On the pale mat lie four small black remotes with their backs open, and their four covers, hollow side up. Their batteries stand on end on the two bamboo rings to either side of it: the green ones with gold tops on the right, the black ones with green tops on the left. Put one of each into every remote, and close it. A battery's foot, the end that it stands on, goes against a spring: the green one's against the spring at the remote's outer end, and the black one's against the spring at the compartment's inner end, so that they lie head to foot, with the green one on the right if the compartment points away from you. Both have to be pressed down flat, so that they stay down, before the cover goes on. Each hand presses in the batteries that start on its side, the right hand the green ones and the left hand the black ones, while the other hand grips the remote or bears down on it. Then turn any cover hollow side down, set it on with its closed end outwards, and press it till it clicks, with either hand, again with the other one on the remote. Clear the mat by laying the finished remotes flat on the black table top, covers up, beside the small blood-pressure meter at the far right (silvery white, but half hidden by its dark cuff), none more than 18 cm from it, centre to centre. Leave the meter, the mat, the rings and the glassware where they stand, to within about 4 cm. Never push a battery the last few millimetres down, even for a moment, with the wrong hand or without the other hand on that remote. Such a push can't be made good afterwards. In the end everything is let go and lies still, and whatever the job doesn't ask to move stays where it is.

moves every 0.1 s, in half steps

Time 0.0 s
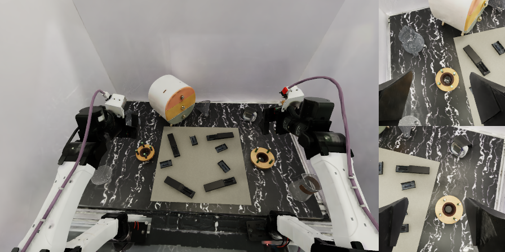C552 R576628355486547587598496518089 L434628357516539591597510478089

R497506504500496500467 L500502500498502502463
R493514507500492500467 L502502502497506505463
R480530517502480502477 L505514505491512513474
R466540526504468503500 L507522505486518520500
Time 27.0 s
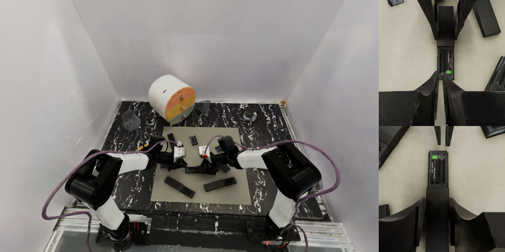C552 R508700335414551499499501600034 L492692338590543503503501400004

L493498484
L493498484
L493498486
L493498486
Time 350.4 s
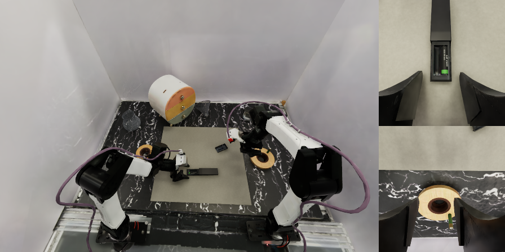C552 R568681350475597504503497600054 L495700333592540501501501400056

R601506504491494453500
R605504506491494451500
R607502507492494449500
R595502505490496455500
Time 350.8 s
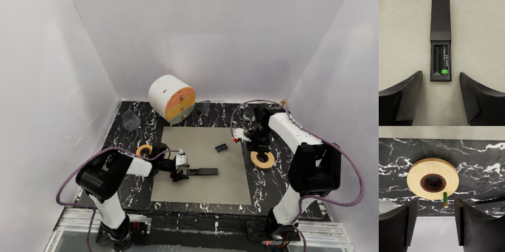C552 R580680353493600504502496600054 L495700333592540501501501400056

R595504506490496457500
R595504506490496457500
R575506503491496466500
R564516498490496469500
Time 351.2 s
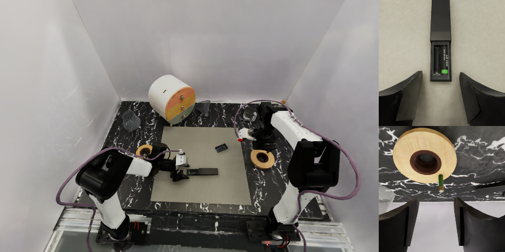C552 R589680355505600504502496600054 L495700333592540501501501400056

R553522498491494474500
R543532500492494478500
R536542501491496482500
R527540495491496486500
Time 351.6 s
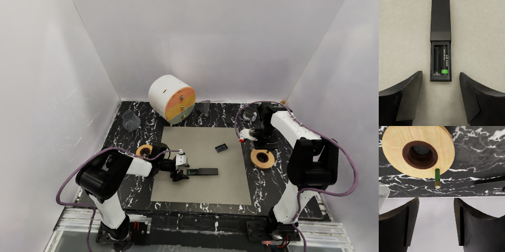C552 R593681357512599504501495600054 L495700333592540501501501400056

R524546491490496488500
R523546488490496488500
R523544488490496490500
R522542490490496490500
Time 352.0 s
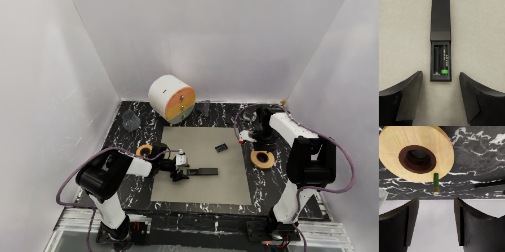C552 R593684358513599504501495600054 L495700333592540501501501400056

R520542490490496490500
R521540488490496490500
R521540488490496490500
R521538488490496490500
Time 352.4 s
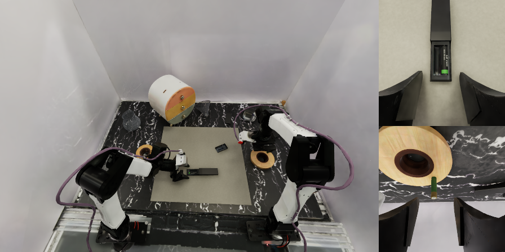C552 R594687359513599505501495600054 L495700333592540501501501400056

R521534486488496489500
R520530483488498489500
R520528482488498489500
R520524482490498490500
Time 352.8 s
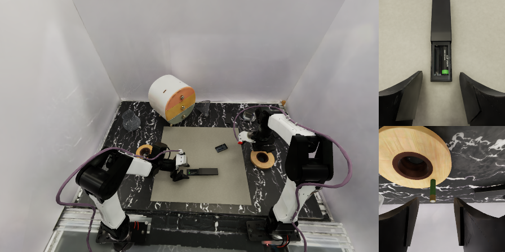C552 R594688359513599504501495600054 L495700333592540501501501400056

R520522482490498490500
R520522482490498490500
R518520483489498492500
R513514488493498493500
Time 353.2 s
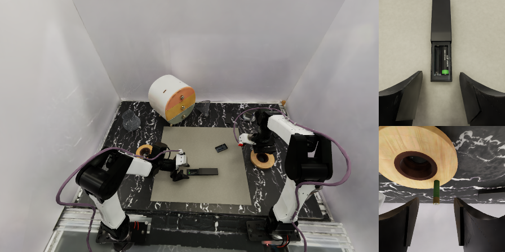C552 R595690357516599501500499600054 L495700334592540501501501400056

R507506493497498495500
hold
hold
R498496502
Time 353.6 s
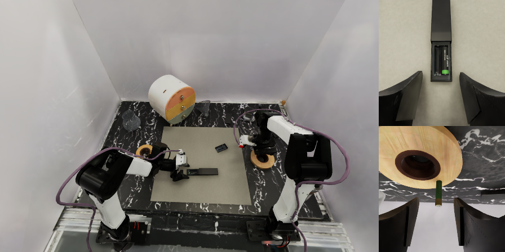C552 R596691356518598500500500600054 L495700334592540501501501400056

R498496502
R498496502
R498496502
R498496502
R498496502
R498496502
hold
R498496502500500502460 L500500500500500500462
R498496502500500502460 L500500500500500500462
R498496502500500502460 L500500500500500500473
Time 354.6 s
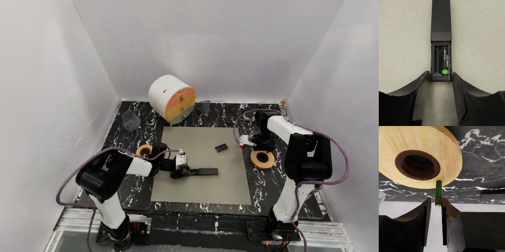C552 R596691356518598500500500600013 L495700334592540501501501400034

R498496502500500502484 L500500500500500500486
R500496502502500500491 L500500500500500500486
R499496504502500500492 L500500500500500500486
R499496504502500500492
R500480508504500501492
R501464515508500500492
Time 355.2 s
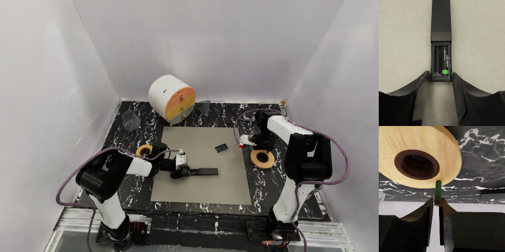C552 R596690357518598500500500600009 L495700334592540501501501400034

R495448513508498502492
R491442504505498503492
R469442490502498511492
R451448480500498518492
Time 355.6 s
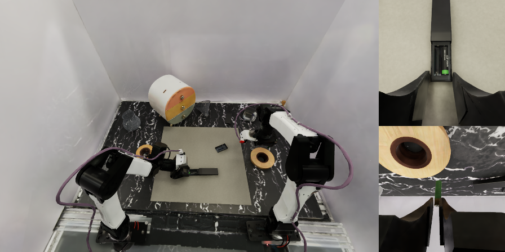C552 R595683359516599504499496600009 L495700334592540501501501400034

R429470468497498528492
R412490460495498536492
R412504460493500535492
R406512459493504537492
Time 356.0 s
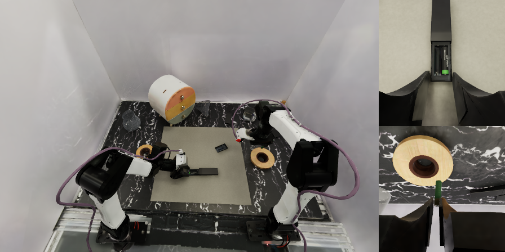C552 R585679356502600504496496600009 L495700334592540501501501400034

R403520454492504539492
R403522454492504541492
R399518455493504544492
R397514463495506544492
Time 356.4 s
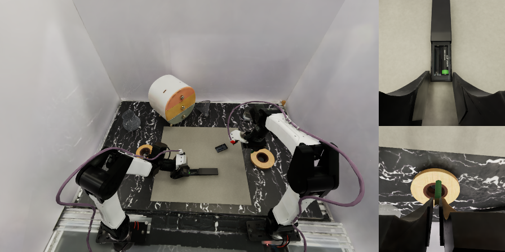C552 R572681350485599501496498600009 L495700334592540501501501400034

R398514470497506544492
R394516469497506546492
R392516470497506546492
R395514473497506546492
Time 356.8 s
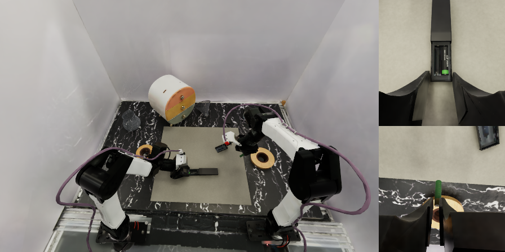C552 R559682346467594500497499600009 L495700334592540501501501400034

R393512475499504547492
R391510474499504549492
R395508475499504547492
R391506476499504549492
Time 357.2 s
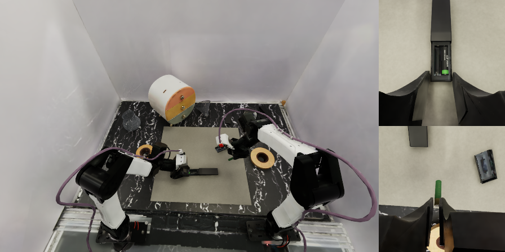C552 R545684342450587500497499600009 L495700334592540501501501400034

R390504478498504551492
R392504477497504548492
R390502478498504551492
R388500478498504551492
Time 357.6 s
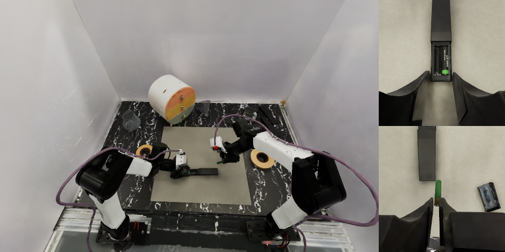C552 R533686339437578499498499600009 L495700334592540501501501400034

R394496481498504551492
R393500483499502549492
R400502488497502544492
R411504488498502540492
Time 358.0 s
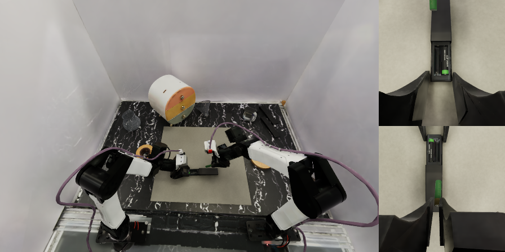C552 R519688335423564500499499600009 L495700334592540501501501400034

R424506493498502532492
R436512495497502526492
R446518495496500522492
R456520493495500517492
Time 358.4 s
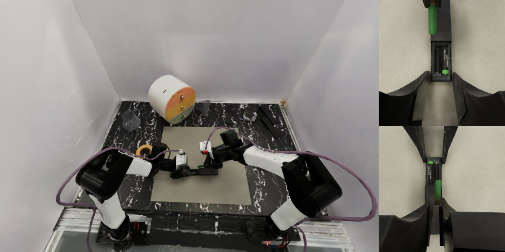C552 R511689335418557501500498600009 L495700334592540501501501400034

R467522491493500513492
R471520490496500509492
R473520491496498509492
R476524487495498507492
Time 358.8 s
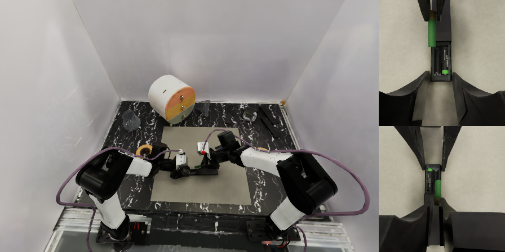C552 R507690335416554501500498600009 L495700334592540501501501400034

R480526490495500505492
R482526488493500505492
R488522489495500503492
R492520490
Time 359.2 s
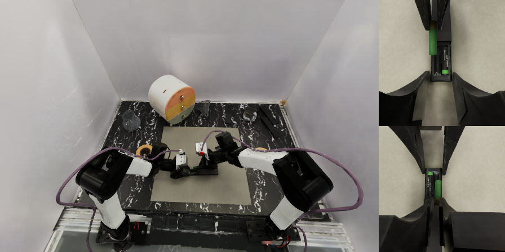C552 R505691335415553501500498600009 L495700334592540501501501400034

R496518491
R496518491
R496518489
R496518489
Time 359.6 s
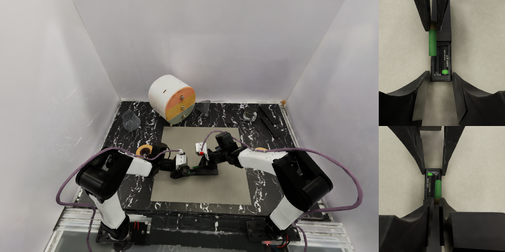C552 R505691335415553501500498600009 L495700334592540501501501400034

R498516491
R497510495
hold
hold
